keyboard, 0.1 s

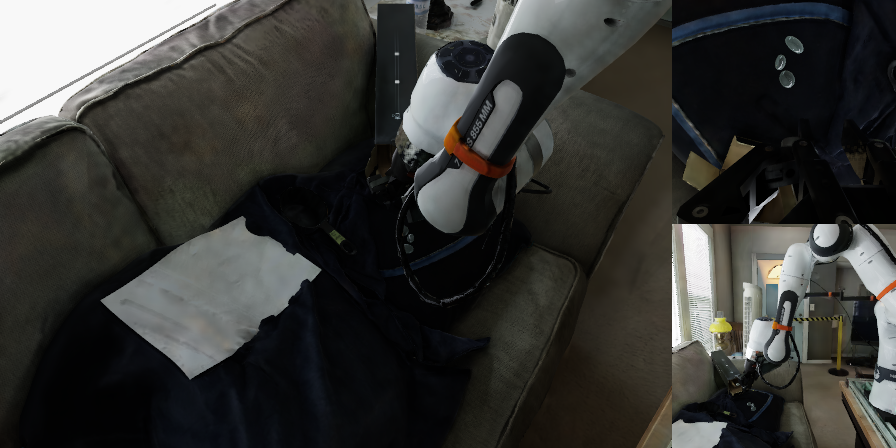R 106 637 627, -10 95 30, -95 0 -32, 29. Camera 818, 0 74 67, 100 0 0

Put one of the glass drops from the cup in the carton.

> d1 f2 e1
